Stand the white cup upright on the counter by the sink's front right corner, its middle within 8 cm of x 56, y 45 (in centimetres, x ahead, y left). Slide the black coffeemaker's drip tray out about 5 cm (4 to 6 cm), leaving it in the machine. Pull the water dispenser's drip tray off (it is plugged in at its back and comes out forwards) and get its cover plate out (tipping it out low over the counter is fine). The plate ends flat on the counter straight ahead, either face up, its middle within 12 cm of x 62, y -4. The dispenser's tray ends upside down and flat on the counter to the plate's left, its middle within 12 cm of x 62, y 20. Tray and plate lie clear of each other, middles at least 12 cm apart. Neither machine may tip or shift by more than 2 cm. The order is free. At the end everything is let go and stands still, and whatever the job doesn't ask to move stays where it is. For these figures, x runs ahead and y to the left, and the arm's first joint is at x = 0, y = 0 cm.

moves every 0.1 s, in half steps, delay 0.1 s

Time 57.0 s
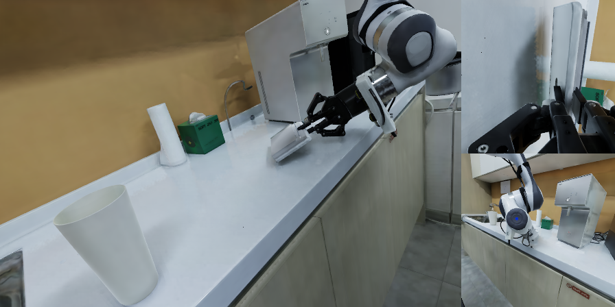C518 R534552407409538519463407507011e603430328

R494508493
R494504493
R494502493
R495502495
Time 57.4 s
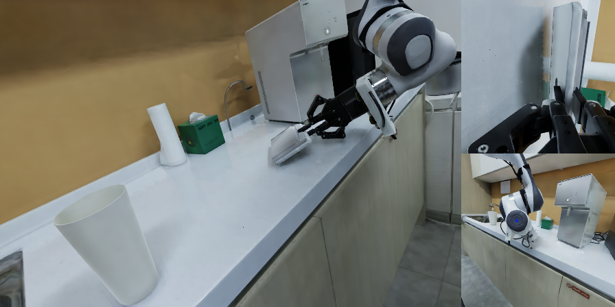C518 R533553406409538519463407507011e602430328

R497502497
hold
hold
hold
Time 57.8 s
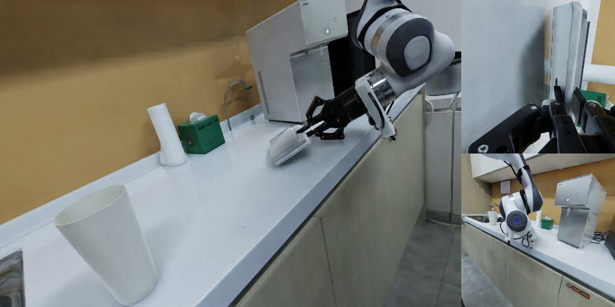C518 R533553406409538518463407507011e602430328

hold
R502506500497500488535
R502510500495500477535
R503514497493500467533
